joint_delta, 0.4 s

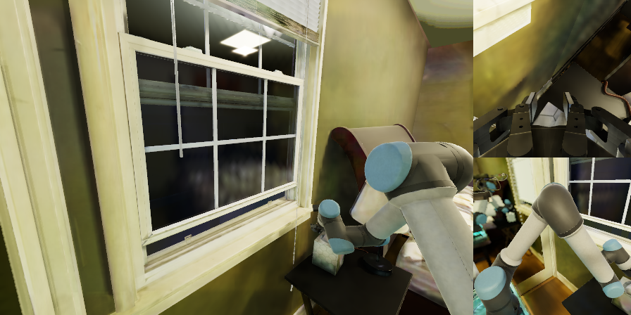R joints -216 -48 106 -187 -109 5, 613 -370 155, 30 -60 -74, -77 -61 19, 35. Camera 228 541 718, 75 -63 -20, -64 -77 0

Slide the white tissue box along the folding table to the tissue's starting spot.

R519465573494442584501
